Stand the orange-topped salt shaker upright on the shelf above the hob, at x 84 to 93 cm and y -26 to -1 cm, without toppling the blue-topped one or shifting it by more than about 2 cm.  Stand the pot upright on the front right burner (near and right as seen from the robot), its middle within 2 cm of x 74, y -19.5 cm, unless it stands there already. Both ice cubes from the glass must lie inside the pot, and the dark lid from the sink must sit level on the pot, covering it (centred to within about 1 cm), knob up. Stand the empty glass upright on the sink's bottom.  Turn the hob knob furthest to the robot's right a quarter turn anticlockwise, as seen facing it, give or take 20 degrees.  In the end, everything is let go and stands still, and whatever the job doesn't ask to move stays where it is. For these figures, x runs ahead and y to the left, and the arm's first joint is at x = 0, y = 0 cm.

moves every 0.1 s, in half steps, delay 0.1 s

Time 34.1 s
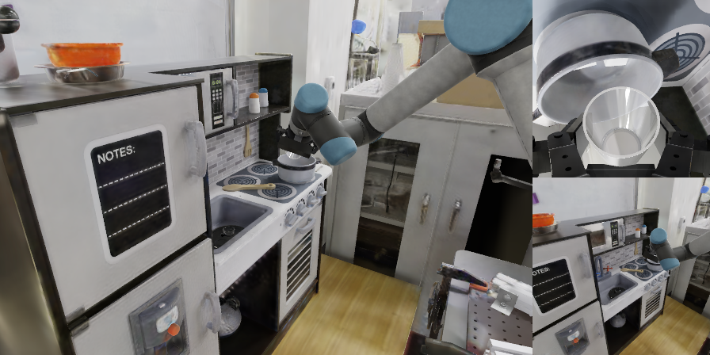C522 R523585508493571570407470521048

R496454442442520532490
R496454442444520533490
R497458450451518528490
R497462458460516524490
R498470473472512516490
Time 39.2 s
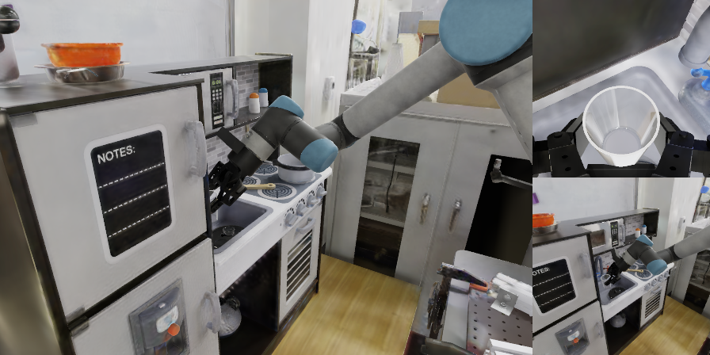C522 R464595429434569470455497589048

R486494479489500502490
R492494490
R495494497
R496494499
R496496501
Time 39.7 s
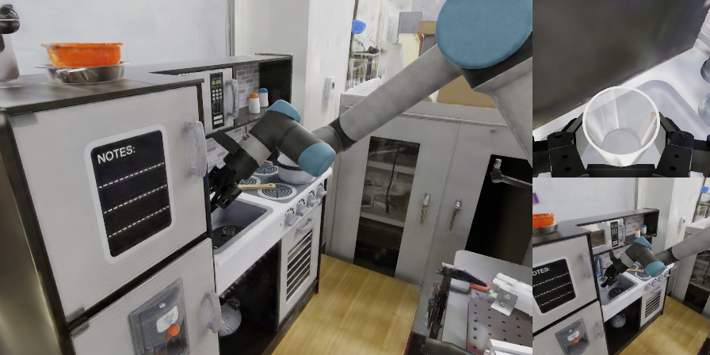C522 R463594426434567466455501589048

R498496502
hold
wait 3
R500510502
R495520505
R492530507
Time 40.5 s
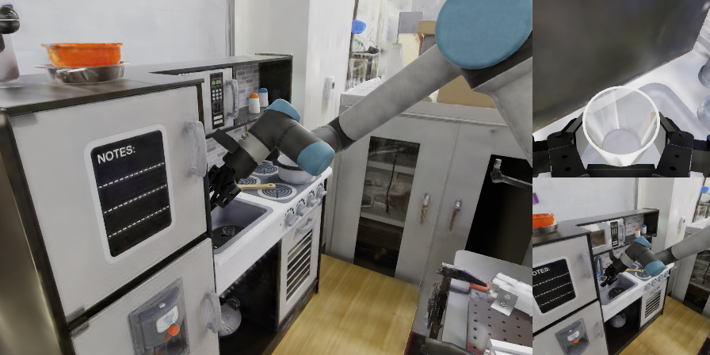C522 R463594426434567466455501589048

R490536508
R490540508
R490542508
R488544508
R488544508
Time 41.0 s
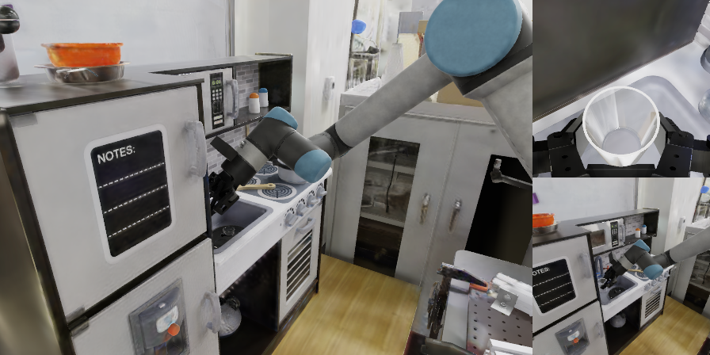C522 R461600427434567466455501589048

R488544508
R488544508
R490544508
R490544506
R492544507
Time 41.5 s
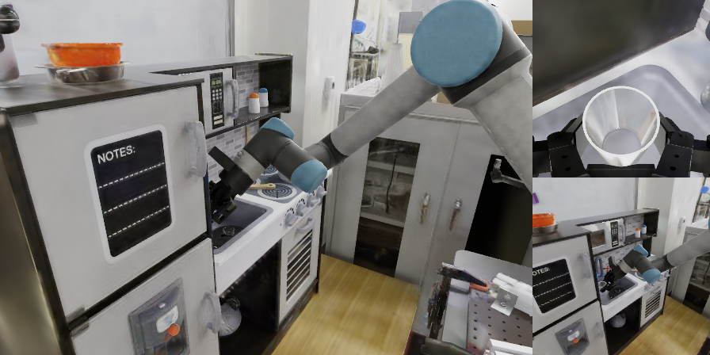C522 R460606428434567466455501589048

R493544505
R495544503
R498546502
R498542502
R498540500
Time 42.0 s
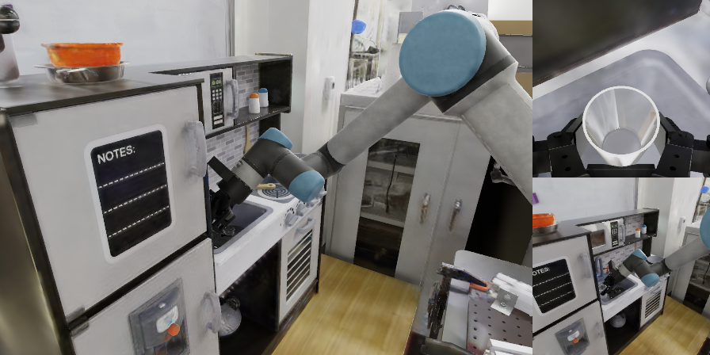C522 R459613429434567466455501589048

R500530500
R500520500
R500512500502502500514
R500506500500502500513
R500504500500502500513
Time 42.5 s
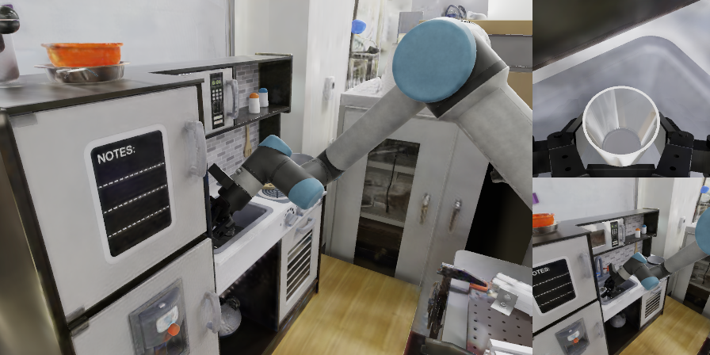C522 R459616429434567467455500589048

R502504500500500500513
R511488505500500500512
R523472509
R541446519501506496500
R557420531501514494500
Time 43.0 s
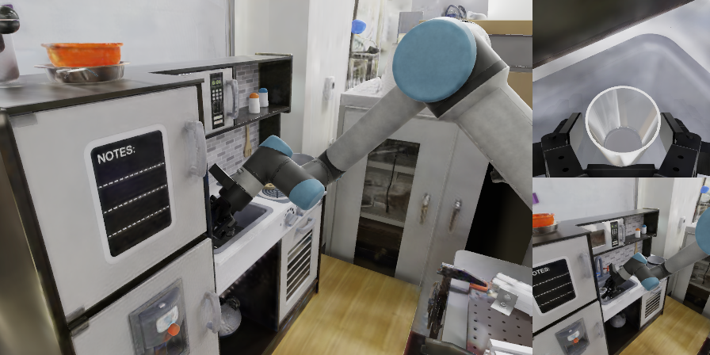C522 R460615429434567467456500590061

R564418536503526486500
R567424539502538482500
R567432539503546476500
R565440539504552474500
R565442539504554474500
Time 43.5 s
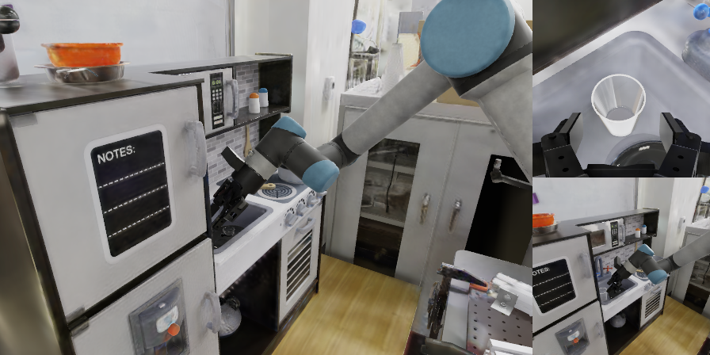C522 R469606434436573479471503596061

R565444539504556472500
R564446536504556472500
R564446536504556472500
R562448534504556472500
R561448532504554474500
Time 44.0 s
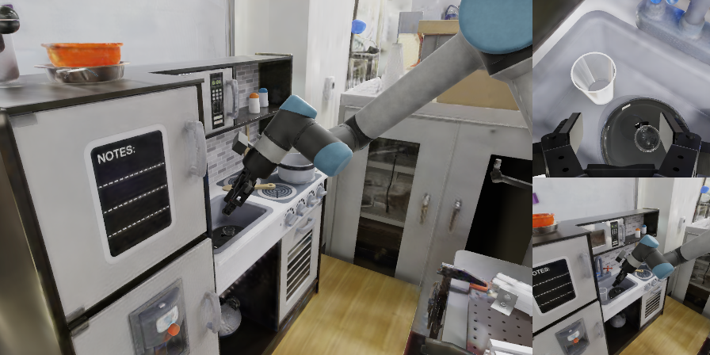C522 R479599440444583498501503600061

R554454526503546478500
R546460522502538482500
R532470515503526488500
R521478509502516492500
R511484505501510496500
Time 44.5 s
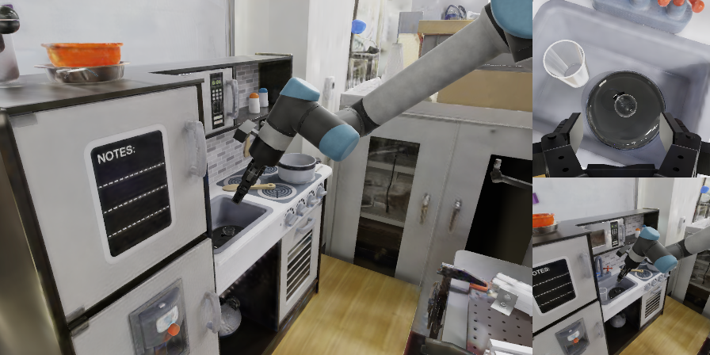C522 R485594444453588510521501598061

R506488501
R504490501
R502490498
R500490498
R500492498
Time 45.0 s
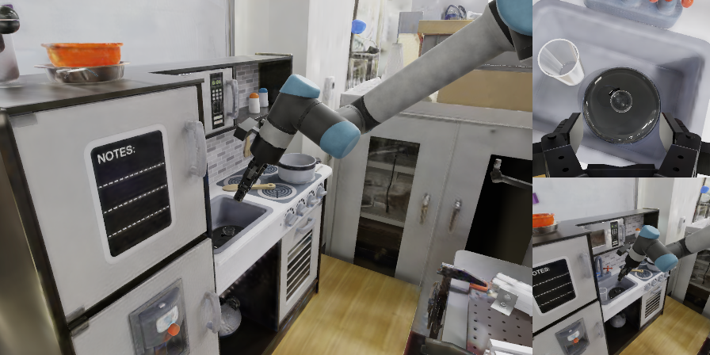C522 R486593444454588511524500597061

R500496500
hold
hold
hold
hold
R496512501500498500487
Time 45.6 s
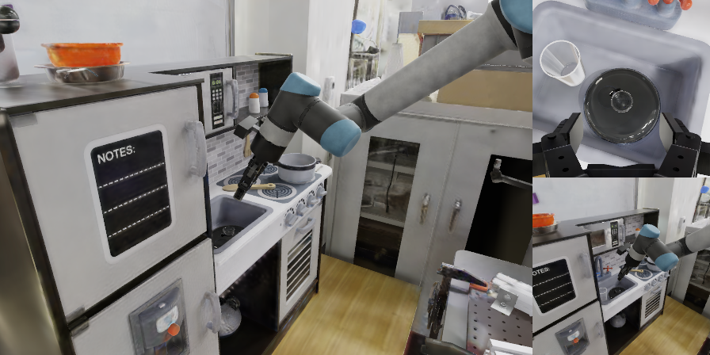C522 R486592444454588511524500597061

R493522503500498500487
R491532504500500500487
R487540503
R485544505
R485546505
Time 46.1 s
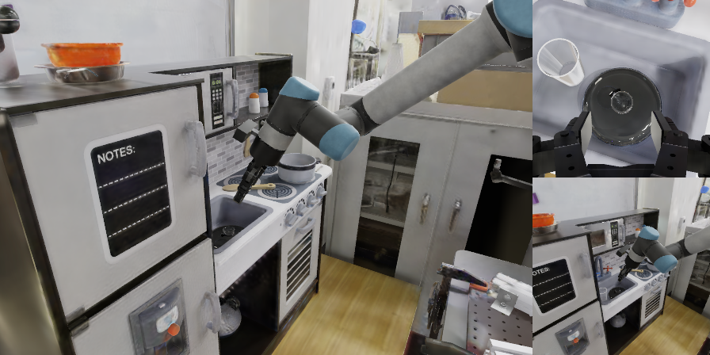C522 R485596444454588511523500597048

R483546504
R483546504
R483546504
R483548504
R483548504
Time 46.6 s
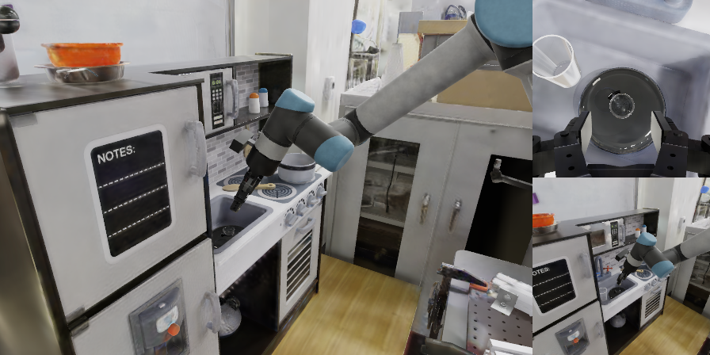C522 R483602445454588511523500597048

R483548504
R483548504
R483548504
R483548504
R485548505
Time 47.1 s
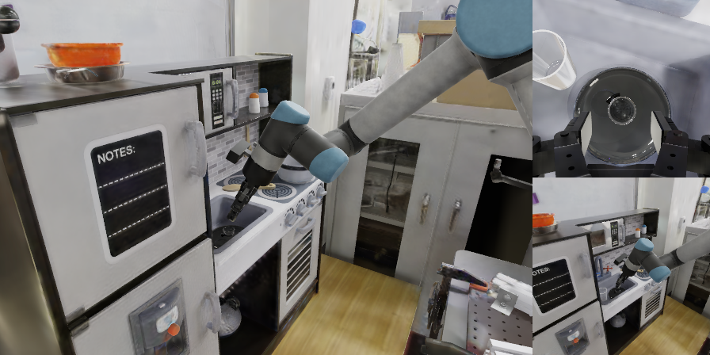C522 R481608445454588511523500597048

R485548505
R483548504
R483548504
R483548504
R483546504
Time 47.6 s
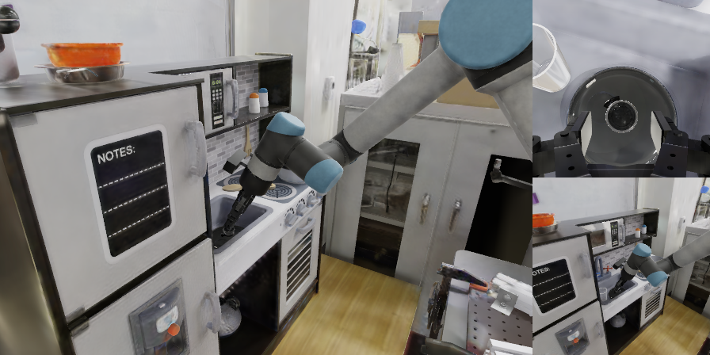C522 R479615446454588511523500597048

R485542503
R489532504
R491522502
R494516501
R496510501
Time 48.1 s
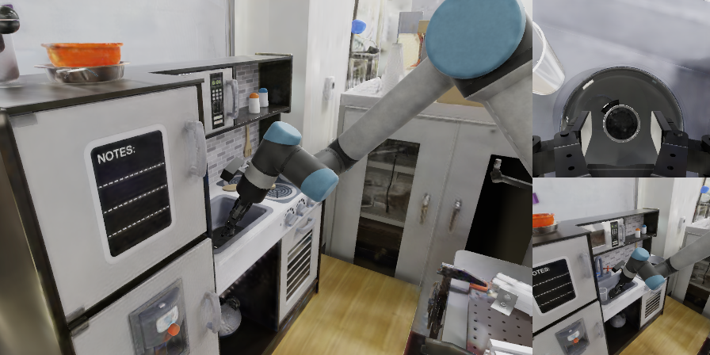C522 R477619446454588511523500597048

R498508502500500500460
R498506502500500500460
R498504500500500500460
hold
R500502500500500500465
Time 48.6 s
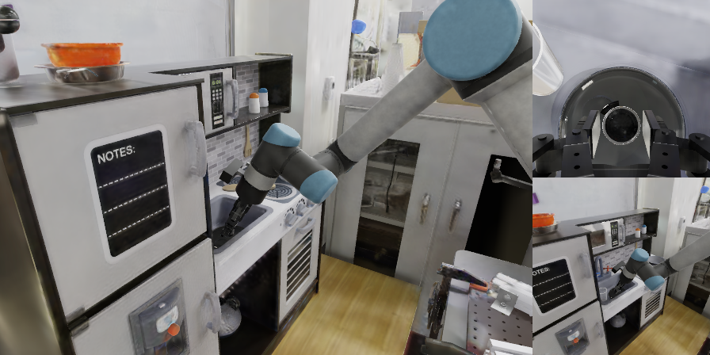C522 R477620446454588511523500597029

R502500500500500498471
R502482502500500498471
R501464504500500498471
R500424510
R497386516
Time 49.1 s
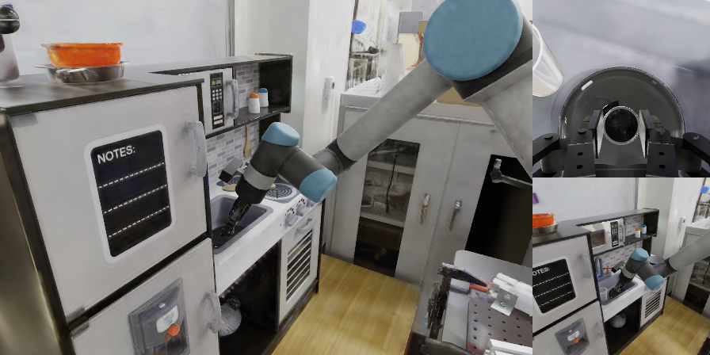C522 R477618446455589511524500597029

R503354523
R510334531
R541340546
R571350560
R567388551
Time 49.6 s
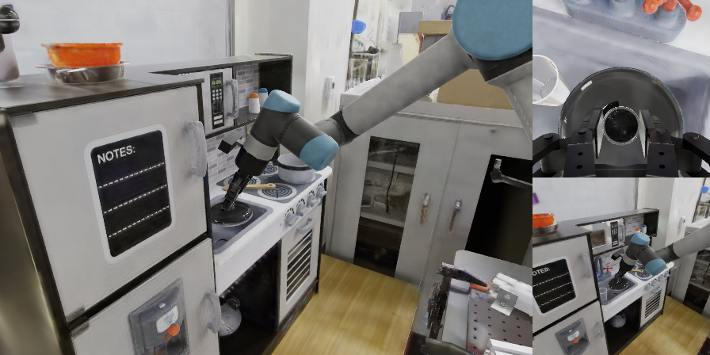C522 R479598451455589511524500597029

R582400555
R590410556
R587420552
R582428548
R560448534
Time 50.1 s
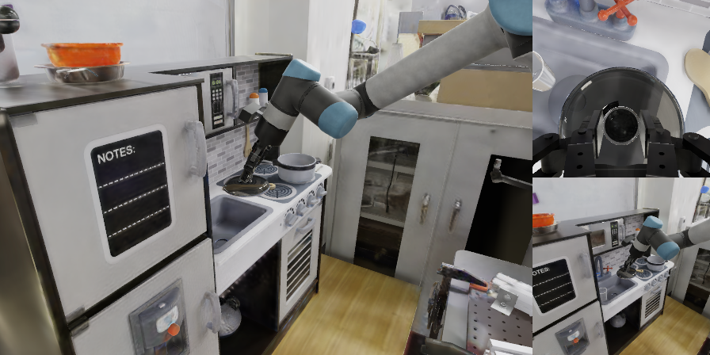C522 R491585459455589511524500597029

R540464521
R524478511
R515486505
R510490502
R506492499
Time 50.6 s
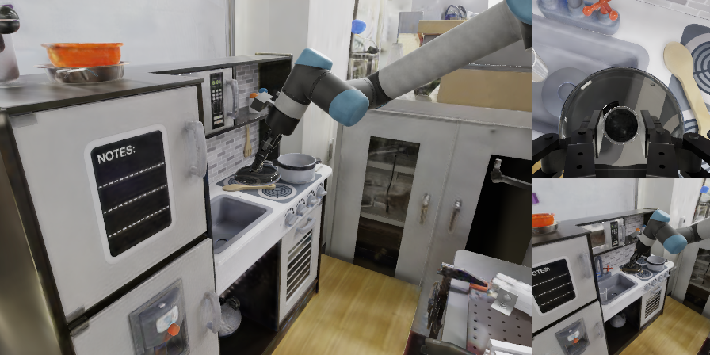C522 R495581462455589511524500597029

R504496499
hold
hold
hold
hold
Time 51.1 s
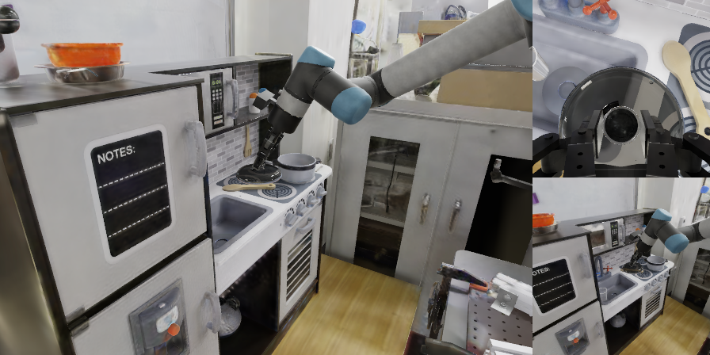C522 R496580462455588511524500597029

hold
R509502533
R543506614
R596512715
R591512702
R636514759
R610512698
R637512718
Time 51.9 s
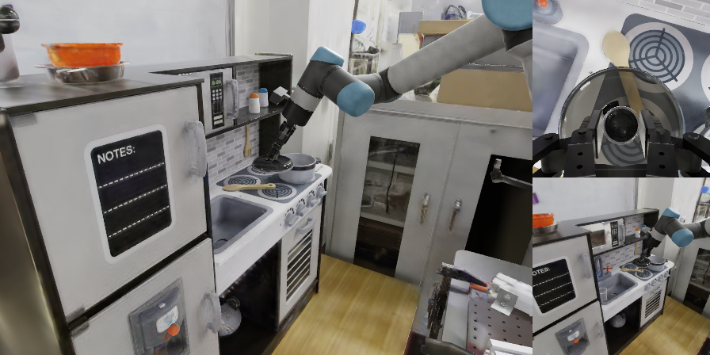C522 R509581491455588511523500597029

R629512690
R600510643
R567508595
R538506553
R519504527
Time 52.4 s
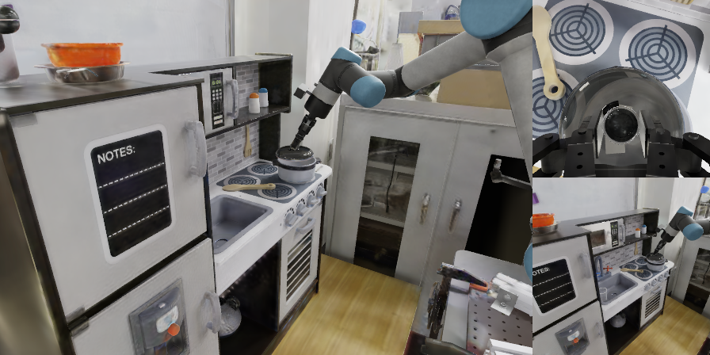C522 R525582513455588511524500597029

R508504512
hold
R495502495
R492500490
R492500490
